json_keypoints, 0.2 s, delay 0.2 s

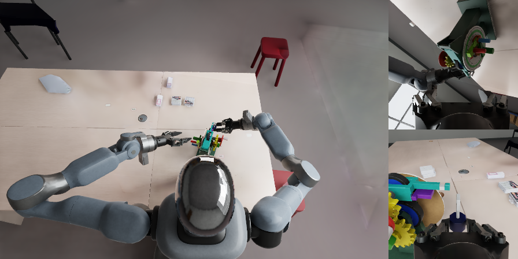R 589 -90 111, 15 85 -50, 98 -18 -2, 30. L 429 68 290, 46 -78 -42, 64 62 -46, 80. Camera -116 27 1247, 52 0 -85, 2 -100 1
{"right": {"points": [571.0, -192.1, 170.7, 564.1, -85.2, 111.1, 613.2, -94.2, 110.1]}, "left": {"points": [373.9, 161.8, 340.6, 460.9, 98.7, 267.6, 397.2, 37.0, 312.9]}}

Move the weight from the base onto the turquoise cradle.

{"right": {"points": [575.0, -185.1, 193.4, 582.6, -80.5, 134.1, 602.3, -84.0, 133.9]}, "left": {"points": [373.9, 162.1, 340.3, 460.9, 99.0, 267.2, 397.2, 37.2, 312.7]}}
